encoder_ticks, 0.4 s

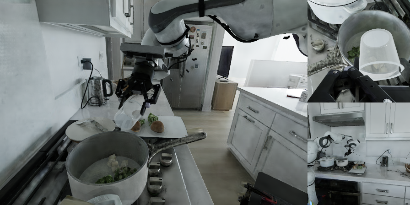R joints 9 15 4 -90 44 93 68, 542 315 226, -31 66 -68, 89 45 2, 63. Camera 225 584 408, 61 -71 -35, -75 -66 5
2153,2222,2096,1020,2544,3102,2822,63

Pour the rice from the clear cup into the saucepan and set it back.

2158,2219,2066,1066,2377,3109,2797,62
